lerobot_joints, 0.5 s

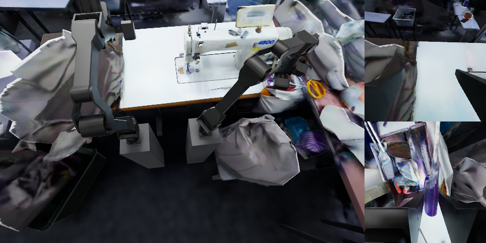R joints -61 120 99 -63 4 50, 197 -552 79, 0 -13 -99, -93 37 -5, 19. L joints 0 70 74 -44 0 0, 355 171 285, 76 0 -65, 0 -100 0, 85. Camera -237 -32 774, 36 -4 -93, -11 -99 0
{"right_j1.pos": -61.3, "right_j2.pos": 120.3, "right_j3.pos": 99.5, "right_j4.pos": -62.6, "right_j5.pos": 3.7, "right_j6.pos": 50.3, "right_grip.pos": 22, "left_j1.pos": 0.3, "left_j2.pos": 70.4, "left_j3.pos": 73.5, "left_j4.pos": -43.8, "left_j5.pos": 0.3, "left_j6.pos": 0.4, "left_grip.pos": 99}

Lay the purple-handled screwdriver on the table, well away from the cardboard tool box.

{"right_j1.pos": -60.6, "right_j2.pos": 86.9, "right_j3.pos": 52.6, "right_j4.pos": -36.5, "right_j5.pos": -12.9, "right_j6.pos": 37.6, "right_grip.pos": 8, "left_j1.pos": 4.5, "left_j2.pos": 69.7, "left_j3.pos": 75.0, "left_j4.pos": -46.1, "left_j5.pos": 0.1, "left_j6.pos": 0.3, "left_grip.pos": 99}
